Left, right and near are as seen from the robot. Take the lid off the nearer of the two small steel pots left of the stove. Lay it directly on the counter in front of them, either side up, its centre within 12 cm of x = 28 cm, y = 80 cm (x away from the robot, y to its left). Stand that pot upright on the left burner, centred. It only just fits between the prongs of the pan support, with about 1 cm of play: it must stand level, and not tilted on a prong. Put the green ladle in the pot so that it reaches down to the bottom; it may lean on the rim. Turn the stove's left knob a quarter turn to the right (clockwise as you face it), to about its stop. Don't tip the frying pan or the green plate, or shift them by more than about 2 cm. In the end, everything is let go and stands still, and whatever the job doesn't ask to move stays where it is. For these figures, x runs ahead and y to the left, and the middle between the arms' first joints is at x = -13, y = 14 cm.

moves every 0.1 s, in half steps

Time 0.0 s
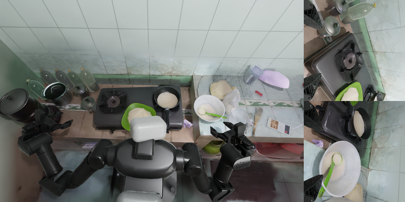C562 R602755340472557578595501533093e581767245 L356753356545558568583500445093e373751256

L500516518498492500500
L499532537496484501500
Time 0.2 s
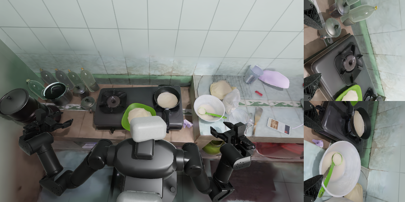C562 R602755340472557578595501533093e581767245 L355755358542559569586499449093e373752256

L502554563494474501492
L502570583494464501492
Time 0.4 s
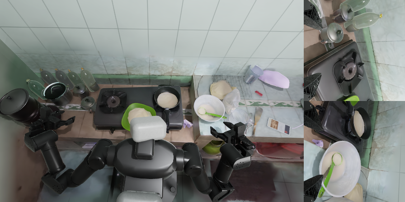C562 R602755340472557578595501533093e581767245 L354762365532561572592499460090e374754259

L508580594494460501488
L509582598492460502491
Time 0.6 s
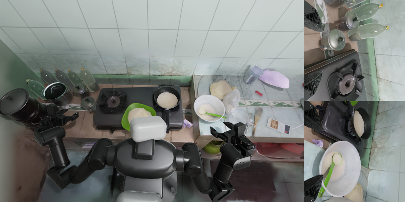C562 R602755340472557578595501533093e581767245 L353770375519563575597499475083e376759265

L512582602492462500489e523546587
L514582603494462499492
